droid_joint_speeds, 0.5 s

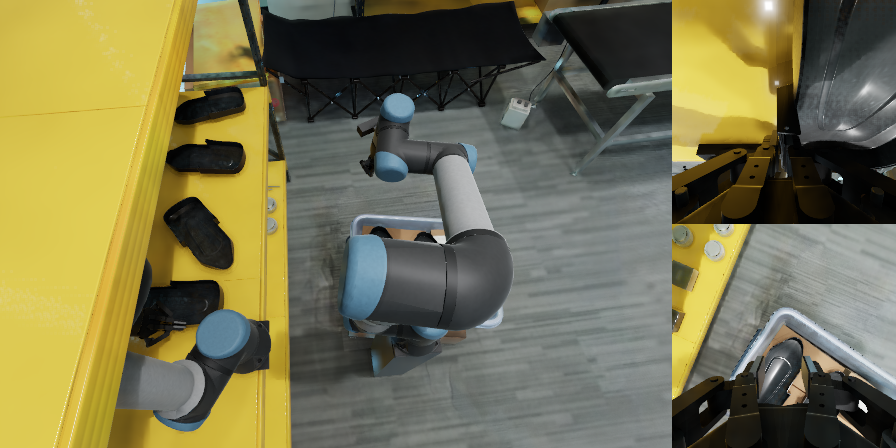R joints -193 -98 122 -122 -84 -36, 455 -189 207, 16 7 -98, 40 -92 0, 34. L joints -123 -86 138 -102 -112 -24, 70 439 52, 0 -71 -71, 100 -1 0, 4. Camera -180 -26 1044, 48 -2 -88, -9 -100 -2

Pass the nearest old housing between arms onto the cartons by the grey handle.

[0.00, 0.00, 0.00, 0.00, 0.00, 0.00, 0.60, 0.05, -0.04, -0.25, 0.30, 0.03, 0.04, 0.59]
